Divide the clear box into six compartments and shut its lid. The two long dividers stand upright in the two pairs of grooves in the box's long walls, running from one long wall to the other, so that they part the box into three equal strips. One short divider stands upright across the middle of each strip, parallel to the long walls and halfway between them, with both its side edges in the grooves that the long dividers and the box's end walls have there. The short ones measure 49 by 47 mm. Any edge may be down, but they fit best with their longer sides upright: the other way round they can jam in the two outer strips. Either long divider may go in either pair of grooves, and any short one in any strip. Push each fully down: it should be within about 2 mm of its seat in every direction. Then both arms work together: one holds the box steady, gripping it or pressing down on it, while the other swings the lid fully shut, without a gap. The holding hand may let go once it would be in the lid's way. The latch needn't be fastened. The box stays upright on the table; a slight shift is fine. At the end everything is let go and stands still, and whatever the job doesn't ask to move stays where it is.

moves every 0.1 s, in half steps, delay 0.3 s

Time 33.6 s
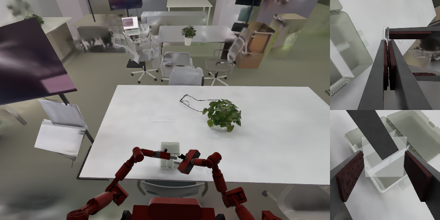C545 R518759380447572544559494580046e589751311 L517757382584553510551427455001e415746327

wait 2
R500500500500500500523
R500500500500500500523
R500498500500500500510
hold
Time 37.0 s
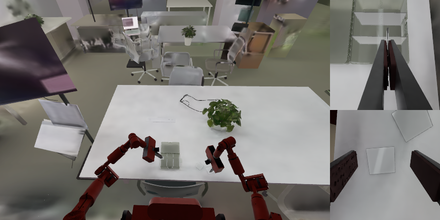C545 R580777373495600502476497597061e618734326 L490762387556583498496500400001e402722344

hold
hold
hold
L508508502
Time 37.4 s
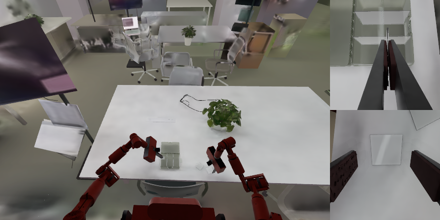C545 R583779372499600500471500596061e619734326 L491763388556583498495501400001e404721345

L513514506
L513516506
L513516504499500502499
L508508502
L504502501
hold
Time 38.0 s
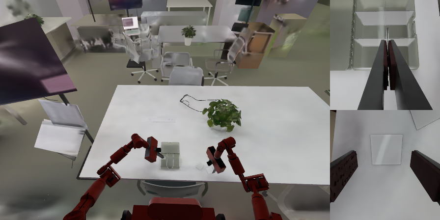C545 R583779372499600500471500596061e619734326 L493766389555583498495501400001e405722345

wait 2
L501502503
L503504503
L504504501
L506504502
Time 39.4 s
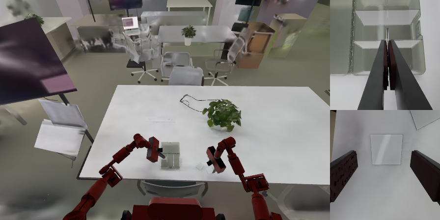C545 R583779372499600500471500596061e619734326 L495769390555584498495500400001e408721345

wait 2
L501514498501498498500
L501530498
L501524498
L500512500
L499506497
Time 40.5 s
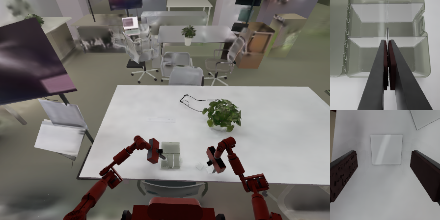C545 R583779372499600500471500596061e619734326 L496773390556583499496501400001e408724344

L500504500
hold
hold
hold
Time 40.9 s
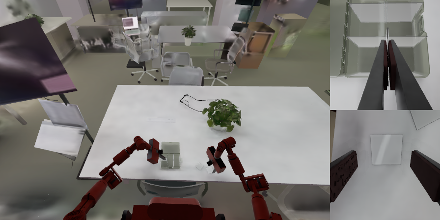C545 R583779372499600500471500596061e619734326 L496773390556583499496501400001e408725343

hold
L501500498499498502499
L501502496
L501502498
L501502503
L501502504
hold
L500502500
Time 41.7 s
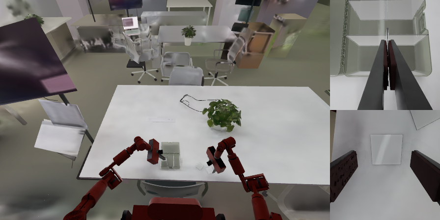C545 R583779372499600500471500596061e619734326 L495774390555584499497501400001e408725343

L500504500
hold
hold
hold
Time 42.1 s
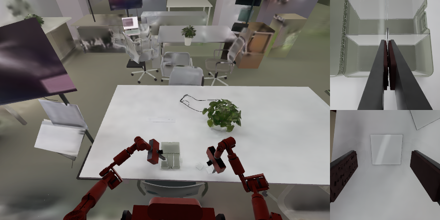C545 R583779372499600500471500596061e619734326 L495775390555584499497501400001e408725343

hold
R499516502 L500514500
R499534504 L502528501
R499538502 L500528500
R499536502 L500522500
R499530502e488520486 L500512500502500501514
R500526500e486520485 L500502500502500501512
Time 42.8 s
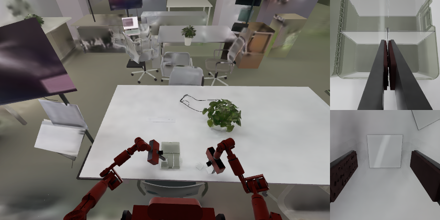C545 R583783373499600501470499596061e619736325 L496778390555584499497501400001e408726342

R499514497500498500493 L499488496500500500505
R500504500500498500493 L499474496
R499502502500500500482 L500458492
R499502502500500500483 L501444490498498499500
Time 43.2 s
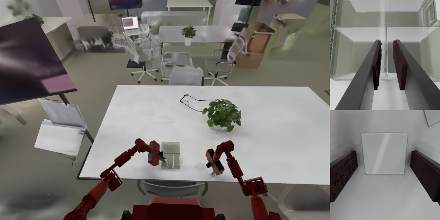C545 R584789373500600500471500596060e618739322 L496780390555584499497501400013e409727342

R500500500500500500492 L507446490491488495509
R500498500502500501495e487510494 L514454488484480491509
R500478500502500501495e485502502 L521464486475470486500
R498456499500500500495 L526472485468462482500
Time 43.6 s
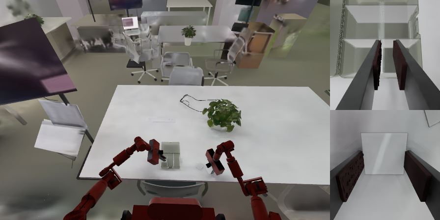C545 R584789373500600500470500595045e617739323 L496771388555583499499499400016e408725343

R461444505504516514505 L528472484467460479500
R424444508508532528500 L530472484467460479500
R397450508510540537500 L528472484466460481500e513542471
R381456507512546543500 L528472486466460481500e516546467
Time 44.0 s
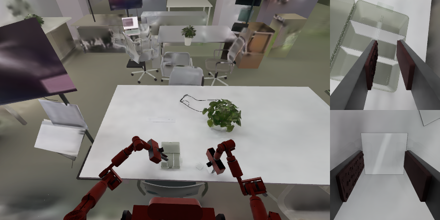C545 R582783373498600501473498596045e615739323 L501763385565576498522478405021e407728341

R377458506511548545500 L528474486466460481500
R379458506512546543500 L528474486468462482500
R381460507512546543500 L523480488475470486500
R378458508512548543500 L518484489479474487500
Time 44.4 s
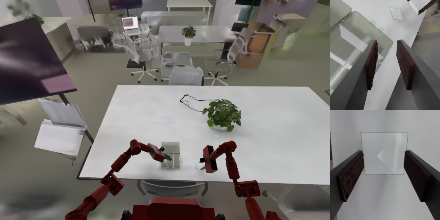C545 R564774375476596512502488599045e608742322 L506757382575567500541454421021e409735336

R389462505511544539500 L513488492484482491500
R400464505510538537500 L510492495489488495500
R428476503506528527500 L504496499495494496500
R452484500505518518500
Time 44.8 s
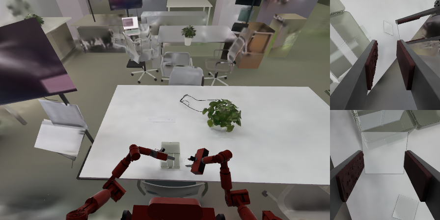C545 R535763377452581535545488588045e592751311 L511752379581558507552434446021e412743330

R477492501502508507500e499506491
R494500500e513500506 Le490496505
Le490496505
hold
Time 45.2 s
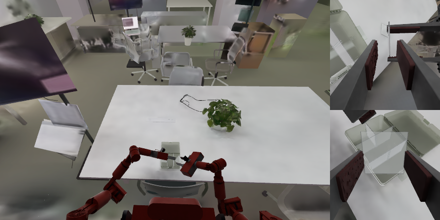C545 R521758378447570548562494578045e582756302 L512751379582556509552431450021e412744329

hold
hold
L516508503
L534516506
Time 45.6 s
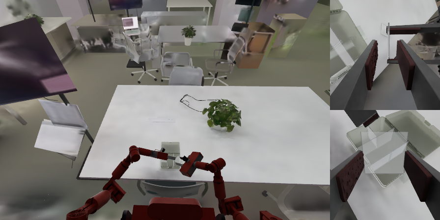C545 R521758378447570548562493578045e583756303 L512751379583556509552430451021e412744329

L536518505
L530520503
Re517500505 L518512502500498500478
Re517500505 L504502499500498500478e492498504
L500500500500500500493e488496505
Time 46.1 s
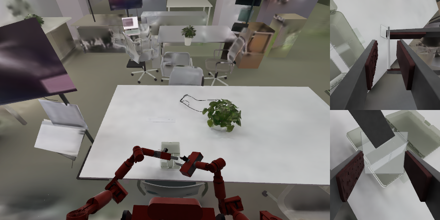C545 R521758378447570548562494578045e583756303 L518754380583556509552430451021e415743329

hold
hold
hold
hold
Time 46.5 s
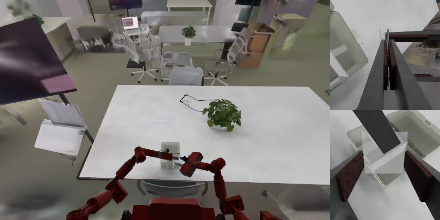C545 R521758378447570548562494578045e585756303 L520755380583556509552430451001e416743329

hold
R500500500499500502523
R500500500500500500523
R501500498500500500511
R500500500
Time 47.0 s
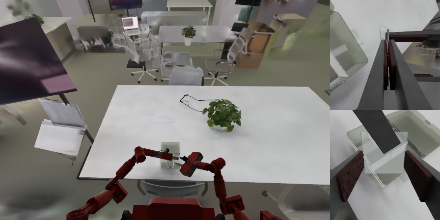C545 R521758378447570548562494578051e585755303 L520755380583556509552430451001e415743329

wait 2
R507490490
R515478484
R517476484
R517478486
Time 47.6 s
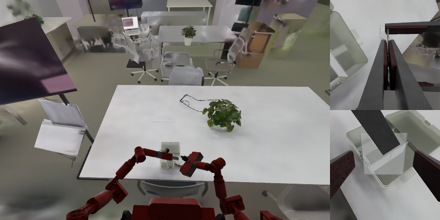C545 R521758377447569548562494578068e585755304 L520755380583556509552430451001e415743329

R509488492e516498509 Le487494507
Re513500506 Le486494506
hold
hold
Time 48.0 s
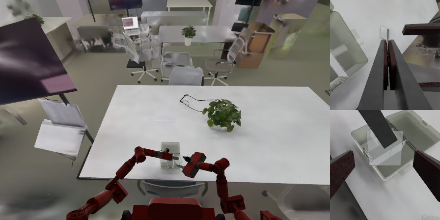C545 R524753374446569548562494578068e586755305 L520755380583556509552430451001e415743329

hold
hold
R513488492501498498492 L499500502506508502499
R524476482501496498492 L497502503513514506499
R544502495500470481500 L494504506524526512499
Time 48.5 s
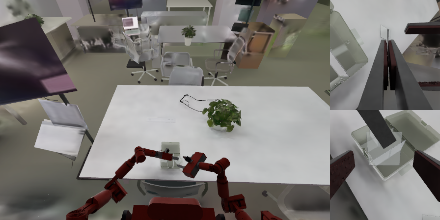C545 R524753374446569548562494578068e587755306 L520755380583556509552430451001e414743330

R556536509499444464500 L493506508531538516499
R566546518499438458500 L492506512536542520499
R566550516499434456500 L491506514537544522499
R567552519499432456500 L492506512537546522499
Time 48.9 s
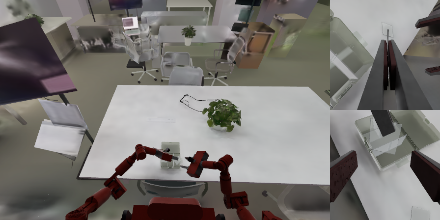C545 R531753372447575539547488587061e593751311 L519756381580560504547441434001e414737335

R569552520497434455500 L492504512540546521499
R567550519497434455500 L492506512540544521499
R567550521499434456500 L491506514538544520499
R561546519500440460500 L496508513530536518499
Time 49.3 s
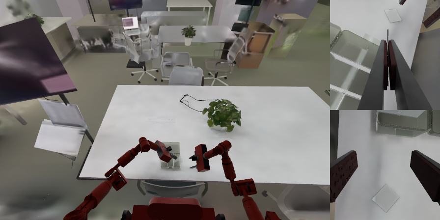C545 R543763376458589518500481598061e603741323 L517758383571571498531467411001e416726342

R556542515499446464500 L501510511523528513499
R540530512498460472500e478488510 L510516509513514506499
R525518508500474481500e474500502 L514518509
R510508503500488492500 L509512505
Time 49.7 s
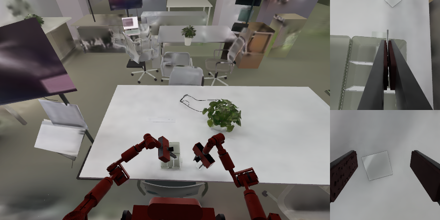C545 R559776380488599502444492583061e605730332 L516760386558581498501497400001e421716346

L502504501
hold
hold
hold
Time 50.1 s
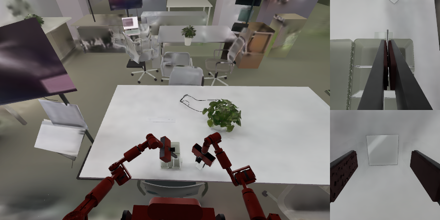C545 R563779382499600501431499572061e602728333 L518763388557582499497501400001e424715346

L507506504
L513514506499502502499
L515516505
L515514505
L510508503
hold
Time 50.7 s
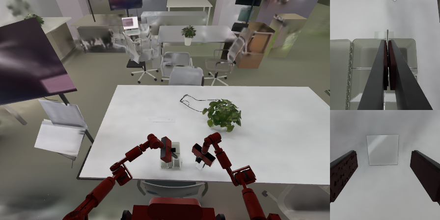C545 R564779382499600501431499572061e602728333 L519765388556583499496501400001e426714346

hold
hold
hold
L503500503
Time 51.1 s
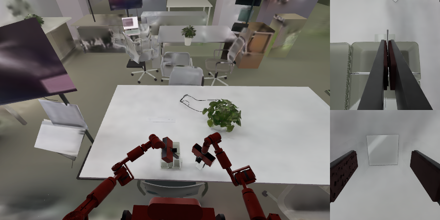C545 R564779382499600501431499572061e602728333 L521767388556583498496500400001e429714346

L505502506
L503502503
L501504503
L501502504
L501502504
L499504502
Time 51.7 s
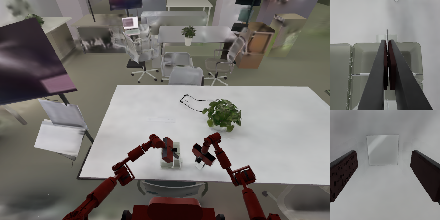C545 R564779382499600501431499572061e602728333 L521767389555583498496501400001e430713346

L500506500
hold
hold
hold
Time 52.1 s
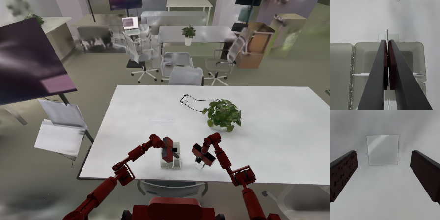C545 R564779382499600501431499572061e602728333 L521768390555583499496501400001e430713345

hold
L500488500
L500476500
L484472491498498499499
L468472482
L480488490
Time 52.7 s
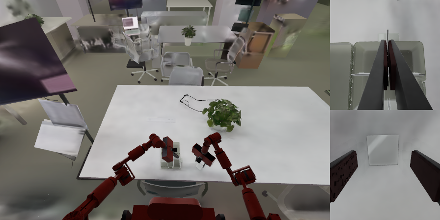C545 R564779382499600501431499572061e602728333 L521767390555583498496501400001e429713346

L496504499
L502504501
hold
hold
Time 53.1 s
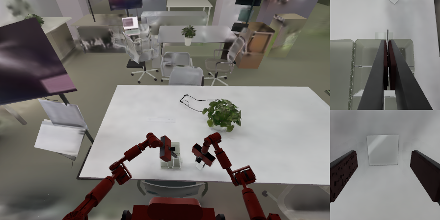C545 R564779382499600501431499572061e602728333 L518762388556583498497500400001e425713346

hold
L506510502
L514516502
L516518503
L514518502
L508510502
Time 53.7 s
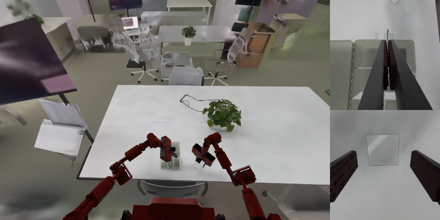C545 R564779382499600501431499572061e602728333 L518763388556583498497500400001e426713346

hold
hold
hold
hold
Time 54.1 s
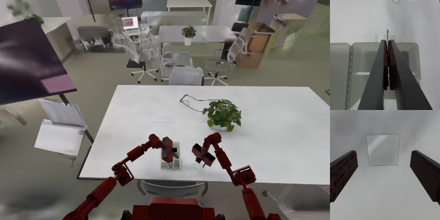C545 R564779382499600501431499572061e602728333 L521767389556583498497500400001e429714345

L502502501
L503504503
L503504503
L501504504
L501502504
L501502503
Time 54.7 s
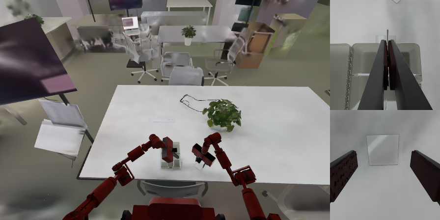C545 R564779382499600501431499572061e602728333 L521767389556583498497500400001e429713345

L499504502
L499506502
hold
hold
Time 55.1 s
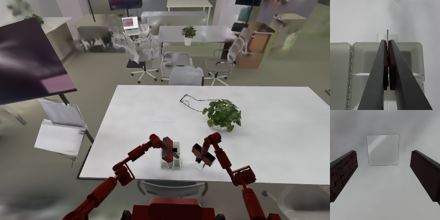C545 R564779382499600501431499572061e602728333 L521768389556583498497500400001e430713345

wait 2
L501514498
L499528497
L498524499
L498514499
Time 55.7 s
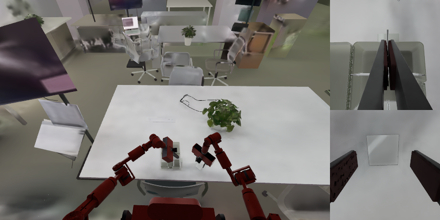C545 R564779382499600501431499572061e602728333 L521769390556583498497500400001e430713345

L501506498
L501504498
L499502497
L499502496
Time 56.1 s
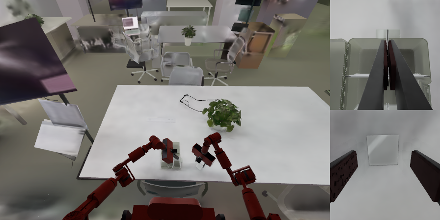C545 R564779382499600501431499572061e602728333 L521772390556583498497500400001e430715345

L499504497
L500506500
hold
hold
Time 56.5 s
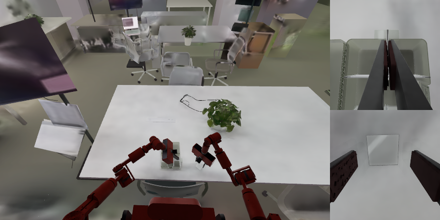C545 R564779382499600501431499572061e602728333 L522773389556583498497500400001e430716344

hold
hold
R503516499 L498516499
R503534499499496502500 L498532499
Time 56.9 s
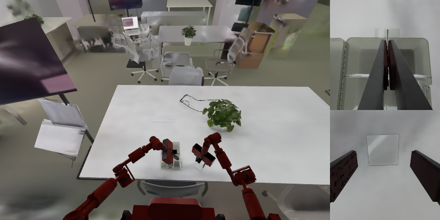C545 R564779382499600501431499572061e602728333 L521773389556583498497500400001e430716344

R503538499 L498532499
R501534498 L498526499
R501530498e483522486 L500514500500502500514
R501526498e479520485 L500504500500502500512
R501516498498500499493 L499486497500500500505
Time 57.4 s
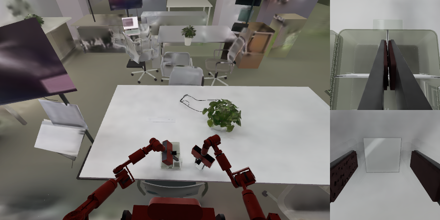C545 R563785381498600501429498571061e602731331 L521779389556583498497500400001e430718343

R500504500498500499493 L500470494
R497502501500498500482 L498454493498498499500
R499504497500498500484 L497442491497496497500
R500500500500500500491 L493448489488484490509
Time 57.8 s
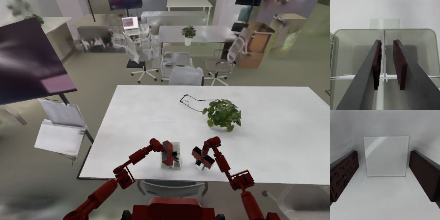C545 R565789381499600500430499571059e601734329 L521779388556583498496500400013e430719343

R501502496500498500495e486510491 L488460490479472485509
R501474498500500500495e484502499 L485470489472464481500
R498456499500502500495 L481476488470458476500
R472446502500518513505 L479480487468454475500
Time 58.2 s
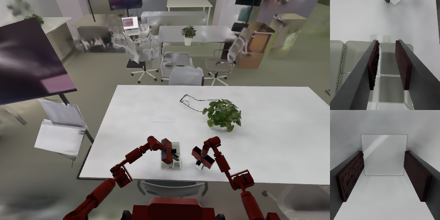C545 R564789381499600501430499571046e600734329 L520767386560580498505494400020e424719344

R448444498500538525500 L478480489466454475500e442560465
R428448496502552534500 L478478489466456475500e450560459
R415454497502560540500 L479480487468456475500
R413458496501562542500 L481482488468456475500
